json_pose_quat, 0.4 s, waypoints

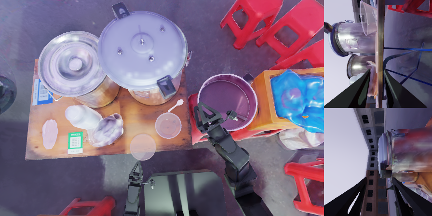R 511 -12 388, 89 46 4, 0 8 -100, 58. L 311 272 4, 98 -21 -2, -2 0 -100, 31. Camera 358 131 1068, 23 -1 -97, -8 -100 -1
{"right": {"position": [0.511, -0.012, 0.388], "rotation": [0.629, -0.578, 0.382, -0.352], "gripper": 0.058}, "left": {"position": [0.311, 0.272, 0.004], "rotation": [0.440, -0.451, 0.555, -0.543], "gripper": 0.031}}

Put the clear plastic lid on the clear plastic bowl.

{"left": {"position": [0.315, 0.268, 0.002], "rotation": [0.442, -0.449, 0.553, -0.545], "gripper": 0.032}}
